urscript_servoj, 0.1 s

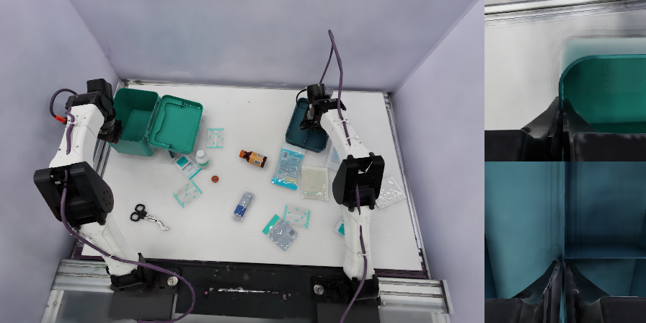R joints 10 150 133 -48 14 25, 571 -227 22, 46 -15 -88, -31 -95 0, 2. L joints 15 123 109 -64 -27 -68, 423 468 116, 5 49 -87, 100 -8 1, 2. Camera 49 10 866, 39 2 -92, 5 -100 0
servoj([0.1754, 2.6121, 2.3258, -0.8375, 0.2399, 0.4361]) # right
rq_move(250) # right
servoj([0.2556, 2.1443, 1.8979, -1.1247, -0.4787, -1.1831]) # left
rq_move(249) # left

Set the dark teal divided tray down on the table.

servoj([0.1745, 2.6185, 2.3442, -0.8576, 0.2411, 0.4360]) # right
rq_move(255) # right
servoj([0.2553, 2.1416, 1.9004, -1.1209, -0.4762, -1.1934]) # left
rq_move(255) # left
